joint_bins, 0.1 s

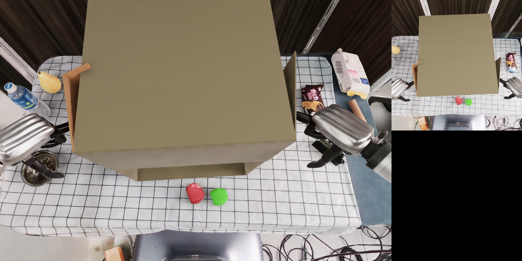R joints 54 -28 -10 -99 -103 63 45, 398 -257 360, -9 63 -77, 82 49 30, 105, tips -18 63 141, -24 158 141, -27 81 82, -41 81 70, -57 80 61. L joints -68 -32 34 -98 98 75 -44, 387 248 364, -1 -52 -86, 82 -49 28, 102, tips -17 61 142, -10 153 146, 9 80 89, 27 80 84, 43 78 76. Camera 207 -32 882, 40 1 -92, -2 -100 -2

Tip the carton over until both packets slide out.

129 125 129 132 129 127 129 255 128 128 128 128 128 128 128 128 128 128 128 128 128 128 128 127 125 127 132 126 126 127 255 128 128 128 128 128 128 128 128 128 128 128 128 128 128 128
